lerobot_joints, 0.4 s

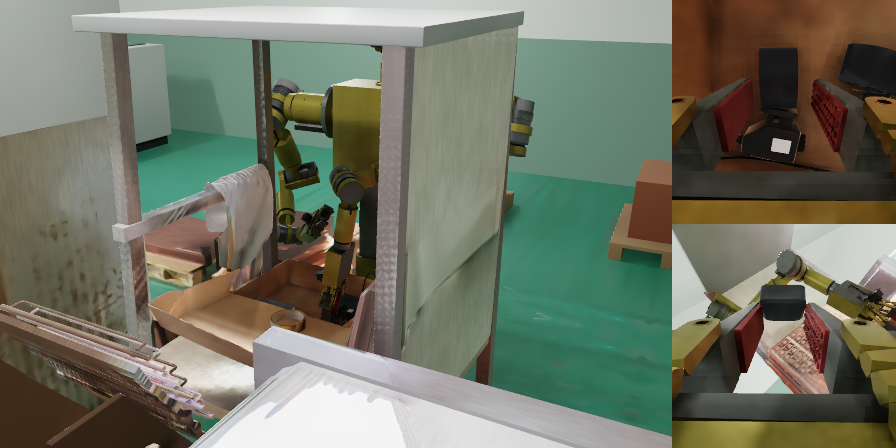R joints -129 86 -121 102 149 -55 68, 265 -70 199, 59 64 49, 70 -10 -70, 32. L joints -19 104 -144 46 41 69 37, 565 103 54, 0 -17 -99, -100 -9 2, 45. Camera 1910 835 863, -83 -44 -34, -47 88 0
{"right_j1.pos": -129.3, "right_j2.pos": 85.6, "right_j3.pos": -121.4, "right_j4.pos": 101.8, "right_j5.pos": 149.1, "right_j6.pos": -54.8, "right_j7.pos": 68.1, "right_grip.pos": 38, "left_j1.pos": -19.1, "left_j2.pos": 104.3, "left_j3.pos": -143.9, "left_j4.pos": 46.3, "left_j5.pos": 40.7, "left_j6.pos": 69.5, "left_j7.pos": 37.3, "left_grip.pos": 55}

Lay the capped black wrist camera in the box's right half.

{"right_j1.pos": -129.3, "right_j2.pos": 85.5, "right_j3.pos": -121.3, "right_j4.pos": 101.7, "right_j5.pos": 149.1, "right_j6.pos": -54.6, "right_j7.pos": 68.2, "right_grip.pos": 0, "left_j1.pos": -15.1, "left_j2.pos": 104.2, "left_j3.pos": -145.6, "left_j4.pos": 43.5, "left_j5.pos": 44.6, "left_j6.pos": 69.7, "left_j7.pos": 38.0, "left_grip.pos": 57}
